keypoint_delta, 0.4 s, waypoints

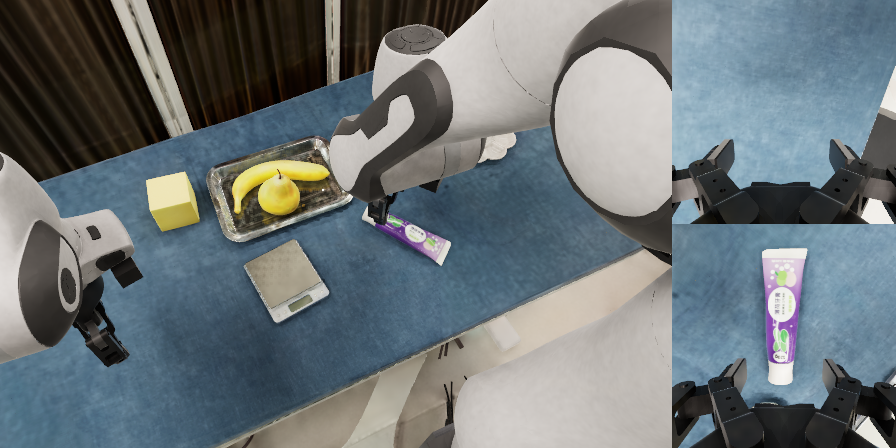R 88 713 482, 0 100 -1, -46 -1 -89, 68. L -314 665 240, 0 100 -5, 60 -4 -80, 85. Camera 802, 0 85 52, 100 0 0

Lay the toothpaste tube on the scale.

R524536490503500504495501499 L500500500500500500500500500
